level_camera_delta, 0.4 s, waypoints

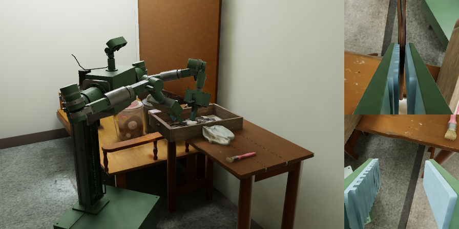R 24 568 1496, 47 77 44, 69 0 -73, 39. L 110 643 1702, -21 95 -25, -62 7 78, 5. Camera 804, 0 34 94, 100 0 0

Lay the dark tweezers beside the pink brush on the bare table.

R500500500500500500499 L612564417488501482495
